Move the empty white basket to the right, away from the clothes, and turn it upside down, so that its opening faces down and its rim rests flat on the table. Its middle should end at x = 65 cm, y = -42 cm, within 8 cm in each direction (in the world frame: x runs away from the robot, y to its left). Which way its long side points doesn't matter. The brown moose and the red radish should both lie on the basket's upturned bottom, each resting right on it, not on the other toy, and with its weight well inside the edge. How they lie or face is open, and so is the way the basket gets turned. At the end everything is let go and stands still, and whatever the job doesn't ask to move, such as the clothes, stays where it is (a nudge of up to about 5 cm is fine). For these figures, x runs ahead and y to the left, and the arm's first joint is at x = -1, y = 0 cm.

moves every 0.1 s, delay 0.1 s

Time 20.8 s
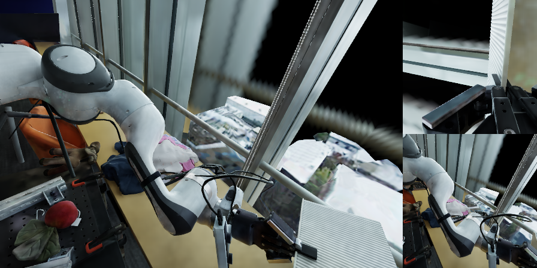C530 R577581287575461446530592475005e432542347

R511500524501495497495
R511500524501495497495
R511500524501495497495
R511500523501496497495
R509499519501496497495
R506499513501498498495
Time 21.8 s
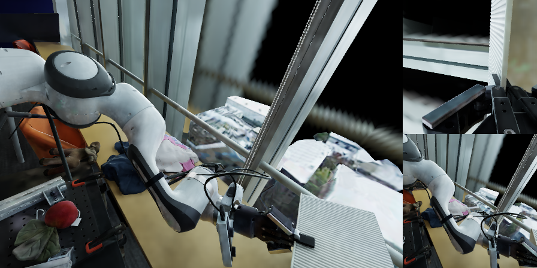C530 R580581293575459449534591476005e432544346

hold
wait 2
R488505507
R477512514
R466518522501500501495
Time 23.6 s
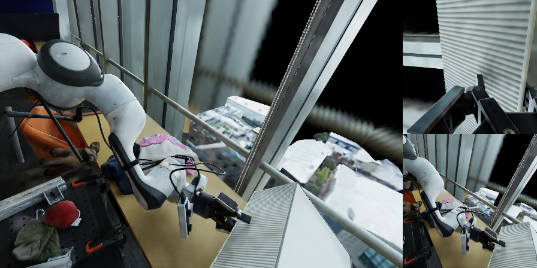C530 R557606314582476448520597487046e417540358

R472528499509503514538
R472531500508503514529
R474532500507503513519
R476531498506503511510
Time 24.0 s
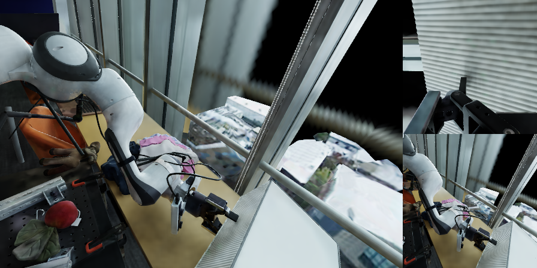C530 R551619317584492446507600497088e416537358

R480527496505503510500
R484518493504503508500
R486516492504503508500
R488512490504503508500
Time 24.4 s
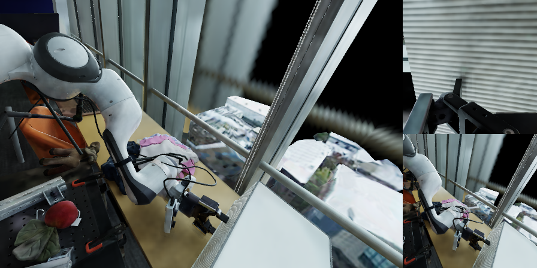C530 R547626319584499446502600500089e416536358

R489510490504503508500
R490508490504504508500
R490505490503503507500
R490503490504503509500
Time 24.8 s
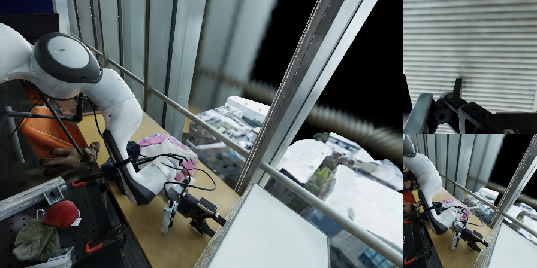C530 R546631320584505446497600504089e417536358

R490503490505503512500
R488503491506503514500
R486503493507502516500
R485502493505502514500
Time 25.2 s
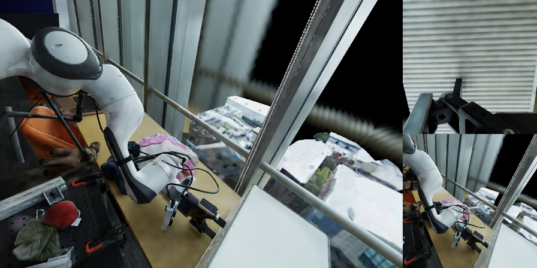C530 R546633321583516446489599511088e418532356

R486499491502501511500
R487498490500501508500
R488499490499500506500
R489499490498500505500
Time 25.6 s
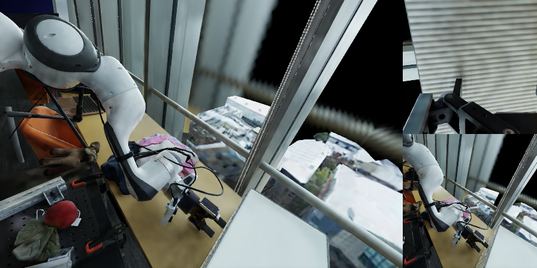C530 R545633321581522446484597516088e419528354

R489499490498500505500
R491498491498500504500
R494497494499500503500
R497497497
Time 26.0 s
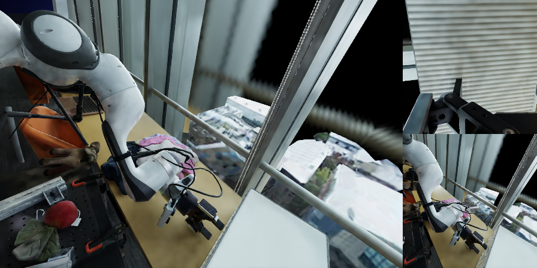C530 R542634319581524446480597514088e419525354

R499498499
hold
hold
R502502501
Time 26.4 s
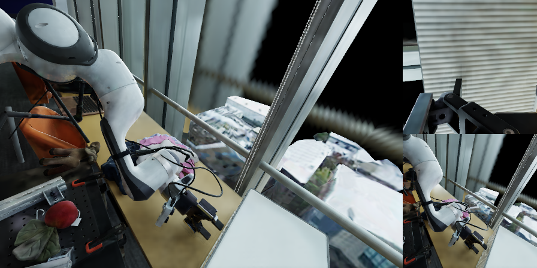C530 R542633318580525446479597514088e419524353

R502502501
R502501500
R502501500
R502501500
R502501500
R502501501
R502501501
R502501501
R502501501
R502501501
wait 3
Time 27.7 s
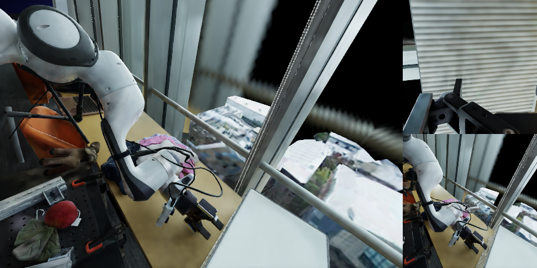C530 R542633319580525446479597513088e419524353

hold
R500498499
R500498499
R488493506504501505500
R477487514508501512500
R475487515509501512500
R468468516511501517500
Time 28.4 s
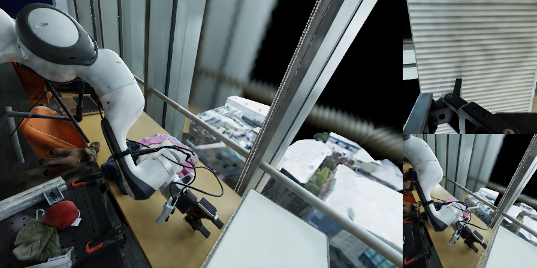C530 R542633321580529447476596516088e419522352

R463454516513501521500
R455444517516501525500
R449438517518501528500
R443447516515498526484
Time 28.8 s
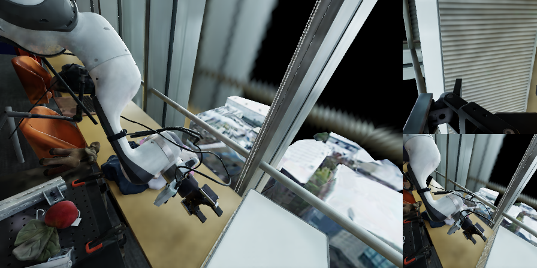C530 R537622327574546451462589526088e416505345

R439458515513495523484
R435470516510493520487
R445484513508494516500
R445489514506493514500
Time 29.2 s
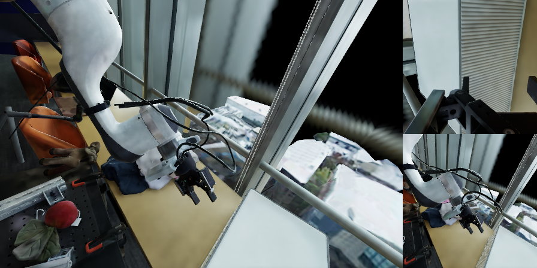C530 R526609331565564459446577534072e409485330

R444491515506492513500
R440490517506491514500
R448491514505493512500
R446488514506493512500
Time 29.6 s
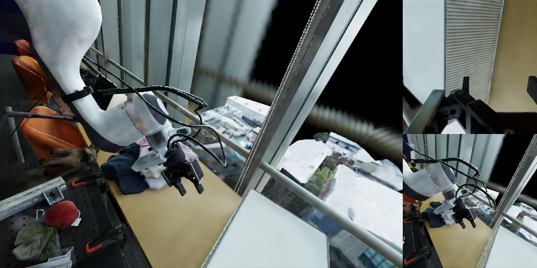C530 R514606335560572465436570533072e404478321

R444488515505492512500
R440487517506491513500
R447489514505492511500
R446489514505492511500
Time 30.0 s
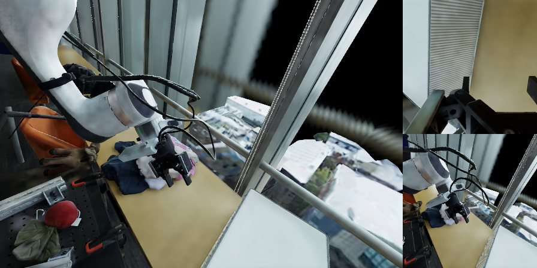C530 R502603340555579473427561531072e398472311

R444489514504492511500
R439489516505491512500
R447490513504492510500
R446491511504492510500
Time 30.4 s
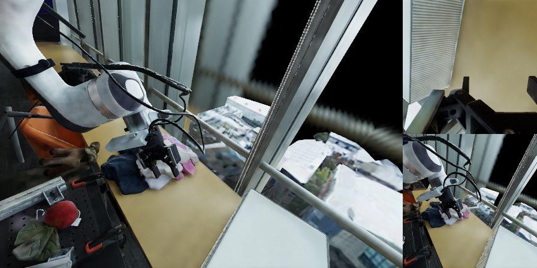C530 R490601345549585480420553528072e393468303

R444492511503492510500
R440492513503491511500
R447493511503493510500
R446494512503493510500
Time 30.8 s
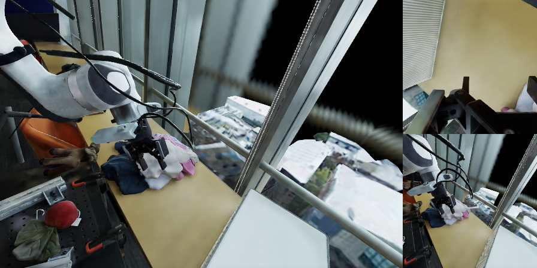C530 R479599349544589486415546524072e389466296

R445495512504492510500
R441496514504491511500
R449497510503493509500
R448497510503493509500
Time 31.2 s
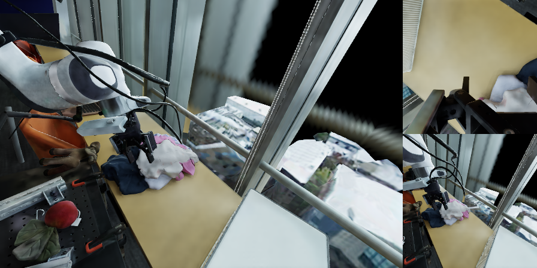C530 R468598353538592491410539521072e386466290

R446498511503493508500
R441499514503493509500
R449499511502494508500
R449500510502494508500
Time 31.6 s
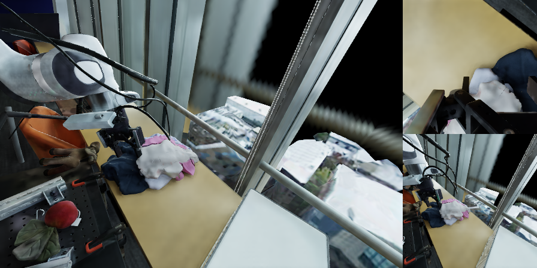C530 R457598357533594495407533517072e383465285

R448501510503493508500
R443502512503493508500
R451502509503494507500
R450502510503494507500
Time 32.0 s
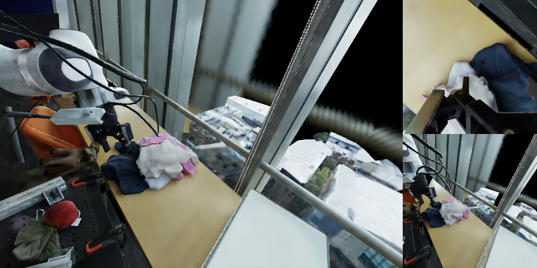C530 R443599362527596499405527513072e381465282

R449503510503494508500
R444504513503493509500
R452504510503494507500
R451505510503494507500
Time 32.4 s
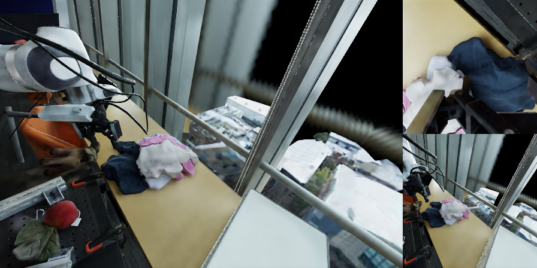C530 R433600366522598501403522510072e381465280

R450506511503494508500
R445506514504493508500
R453505512504494507500
R452506512504493507500
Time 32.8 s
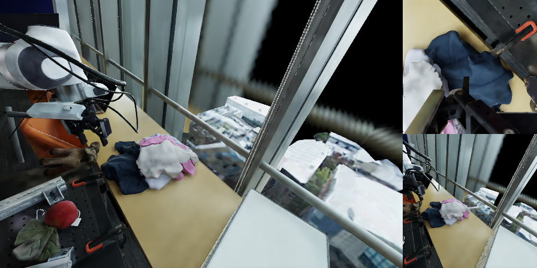C530 R422602370517599504402517506072e381466280

R451507512504493508500
R446508513504493509500
R454507510504494508500
R455510511504493508500
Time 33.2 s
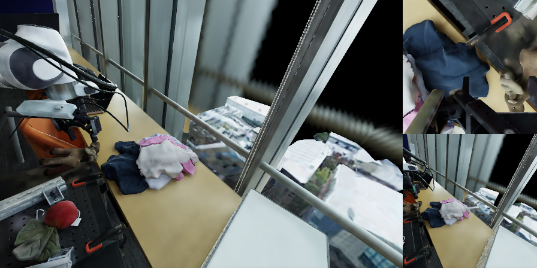C530 R408603374510599508400510501072e382465281

R454512512504493509500
R452515513504493509500
R459515510503493508500
R469519508502495506500
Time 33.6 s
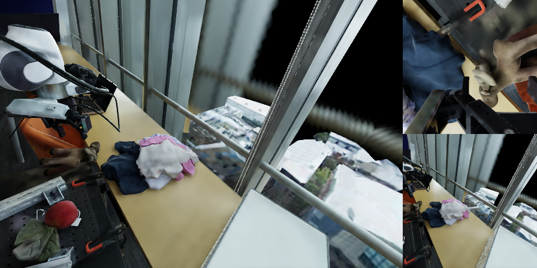C530 R396605379502599512400503495072e383465284

R478522505501496505500
R483523504501497503500
R486522503501497503500
R488519502500498502500
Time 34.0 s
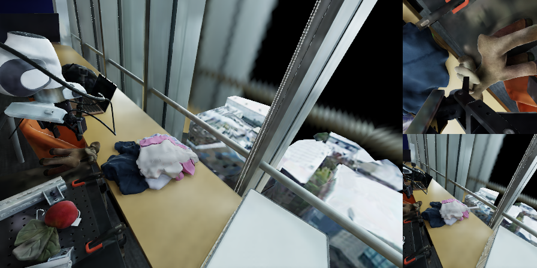C530 R391610381499599513400500493072e383465290

R489516501
R491514502
R492512503501498502500
R493512503
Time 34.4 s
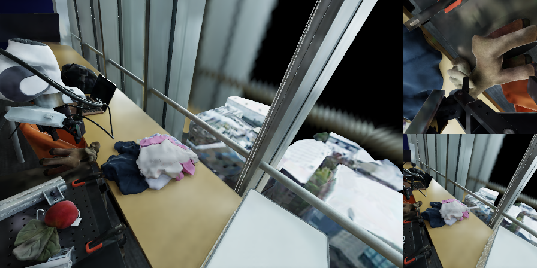C530 R389614381497599513400498492072e382465296

R494511503
R495508502
R496506502
R497504502
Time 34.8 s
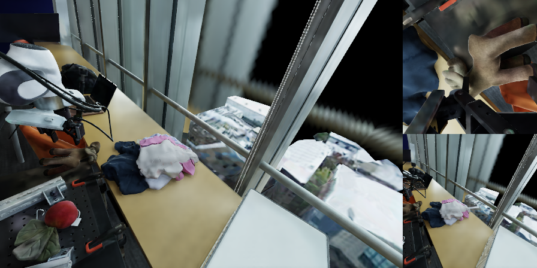C530 R388616382497599513400498492072e381466299

R498503501
R498502501
R498502500
R498502500
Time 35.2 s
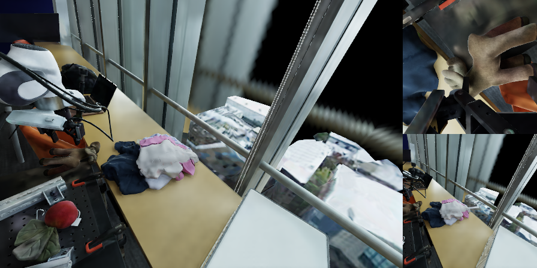C530 R387616382496599513400498491072e381466300

R498502500
hold
hold
hold
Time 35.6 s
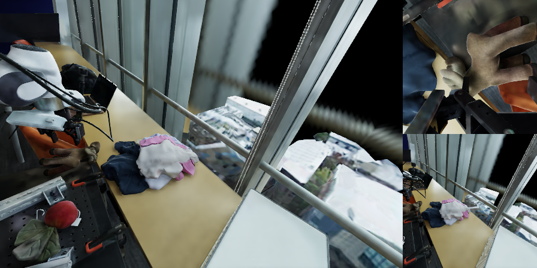C530 R387617382496599513400497491072e381466301

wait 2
R501514498
R502529497500499500500
R503542496
R504540496499497498500e465515560
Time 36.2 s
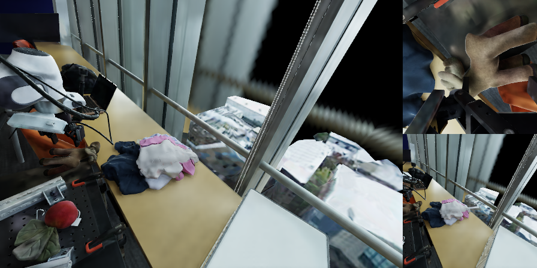C530 R387619382494599515400495491072e379466305

R504541500499497497500e467519562
R502538504499497497500e474522560
R501535507499498498500e483522554
R502531508
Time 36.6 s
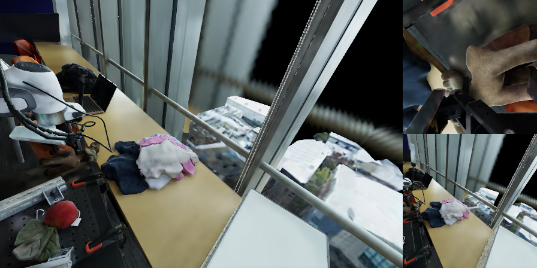C530 R387630380496599515401497490072e371471319

R503525510
R502519510
R501515510
R500513509
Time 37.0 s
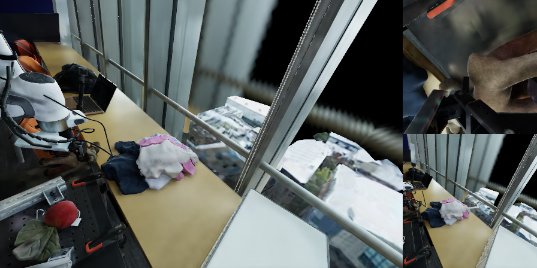C530 R387637381496599513401498489072e369475329

R499512508
R499511508
R499509508
R500506507
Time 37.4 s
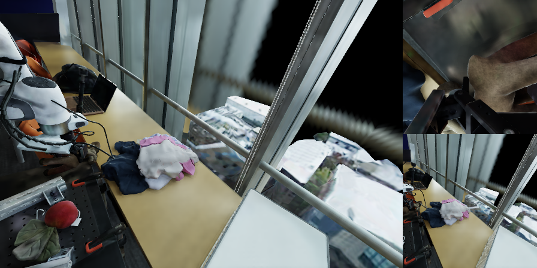C530 R387640381496599513401498489072e370477333

R500503507
R500501506500500500460
R499500506501500500460
R499500505501500501460
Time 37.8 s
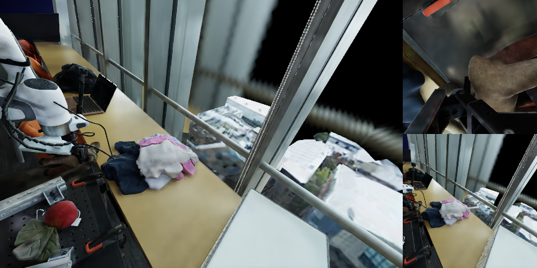C530 R388640381497599513401498489065e370478334

R499500504500500501460
R499501502500500501460
R498501501500500501460
R498501501500500501460
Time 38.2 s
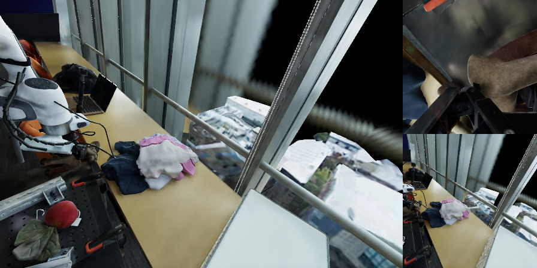C530 R388640383497599514401498489051e371478334

hold
hold
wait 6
R499476499
R499452499
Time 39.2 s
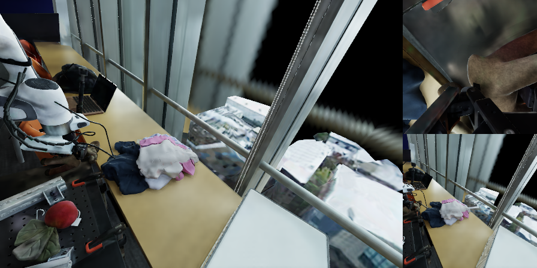C530 R388640383496599514401498488050e371478334

R501428497e527456399
R499408490e547452366
R493417485501503502490e548458375
R491429480501504503490e545465388
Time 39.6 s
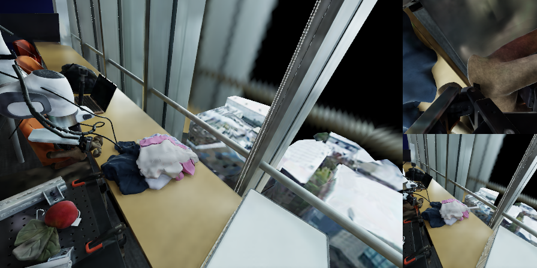C530 R391631388498599512401500485050e373473323

R505426472501508502490e549472376
R517423466501512503490e547481367
R515437469502511503490e538488387
R522446471504513503490e529495400
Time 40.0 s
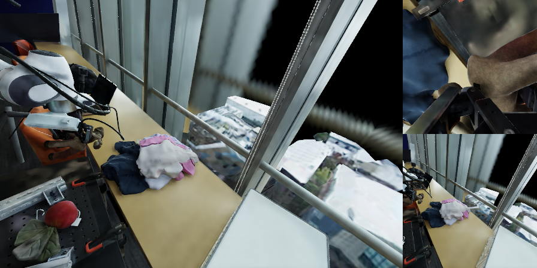C530 R395617384499599510401500488050e380467306

R525460475504513503490
R527470476503513503490
R520480482503510502490
R522483484503510501490
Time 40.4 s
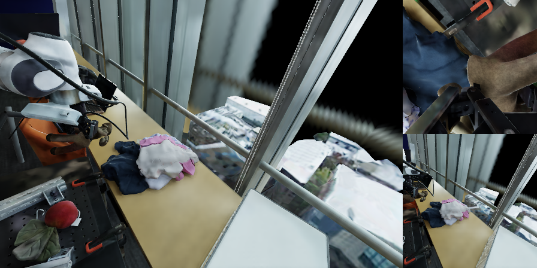C530 R406606378499599512400499500050e385466285

R525484484502510501490
R531483482502511501490
R525485486502509501490
R528483487502509501490
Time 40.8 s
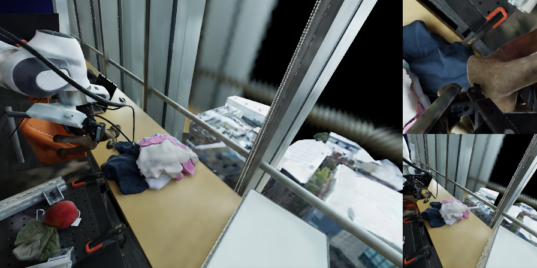C530 R417603372500599512401498510050e386466279

R530482487502509501490
R536481486502510501490
R529483488502507500490
R530483488502507500490
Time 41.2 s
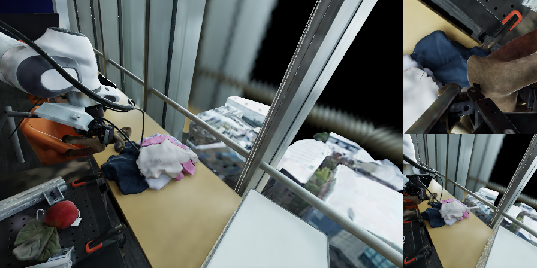C530 R428600368500599512402498520050e385467275

R531483487502507500490
R536482486502508500490
R530484489502506500490
R531484488502507500490
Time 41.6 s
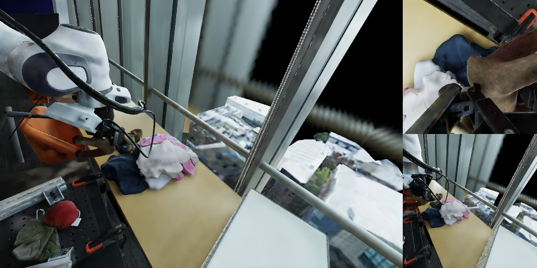C530 R439596364502599513404498528050e385467272

R532484488501507500490
R537483486501508500490
R530485489501506500490
R532486489501507500490
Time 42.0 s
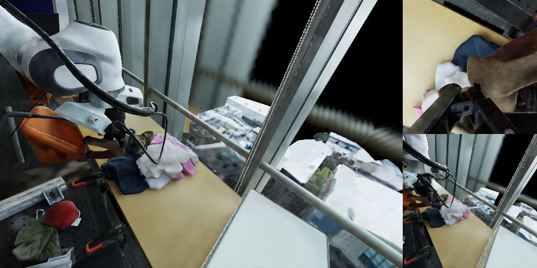C530 R449593359503599513407498536050e385467271

R533487489501508500490
R538487487501509501490
R532489490501507501490
R534490490500507501490
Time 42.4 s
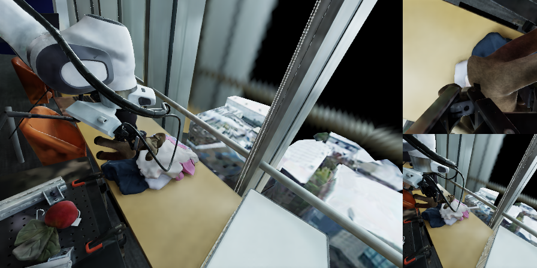C530 R459589355504599513410498543050e386468271

R535491491500508501490
R540490490500509501490
R533492492500508501490
R535493492500508501490
